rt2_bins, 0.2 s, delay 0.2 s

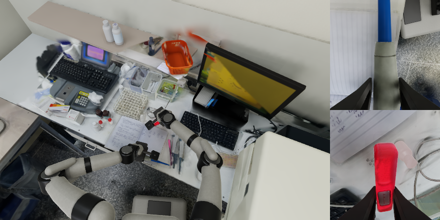R 573 6 78, 24 -2 -97, 75 64 17, 21. L 340 105 70, -2 -9 -100, -98 21 0, 34. Camera 68 -35 1128, 48 3 -88, 8 -100 1

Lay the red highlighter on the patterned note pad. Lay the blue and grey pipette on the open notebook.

0 126 128 133 128 128 128 255 129 129 129 128 128 128 255
